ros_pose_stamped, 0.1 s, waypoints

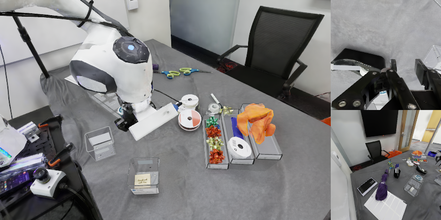R 424 -285 151, 5 35 -93, -100 0 -6, 35. Camera 267 -737 620, 40 64 -66, 82 -57 -7
pose: {position: {x: 0.4243, y: -0.2852, z: 0.1507}, orientation: {x: -0.700, y: 0.691, z: 0.107, w: 0.146}}
gripper: {position: 0.0345}

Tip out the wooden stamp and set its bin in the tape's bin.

pose: {position: {x: 0.4192, y: -0.3665, z: 0.1474}, orientation: {x: -0.597, y: 0.764, z: 0.150, w: 0.195}}
gripper: {position: 0.0343}
